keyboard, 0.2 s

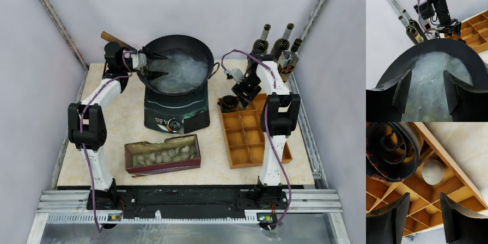R 263 881 584, -21 98 5, 64 10 76, 51. L -99 677 632, 100 -2 3, 4 47 -88, 58. Camera 959, -3 88 48, 100 4 0

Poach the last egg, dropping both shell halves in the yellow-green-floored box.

R> x1
